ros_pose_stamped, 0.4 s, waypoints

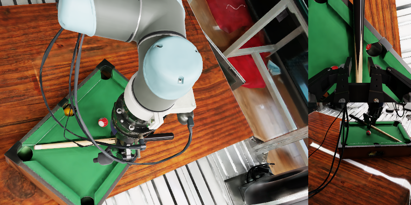R 665 -96 86, 2 8 -100, 97 -22 0, 36. Camera 794 -357 762, -25 50 -83, 37 84 39
pose: {position: {x: 0.6654, y: -0.0965, z: 0.0859}, orientation: {x: -0.781, y: -0.623, z: -0.031, w: 0.026}}
gripper: {position: 0.0361}

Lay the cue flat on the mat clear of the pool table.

pose: {position: {x: 0.6654, y: -0.0960, z: 0.0859}, orientation: {x: -0.781, y: -0.624, z: -0.031, w: 0.026}}
gripper: {position: 0.0000}
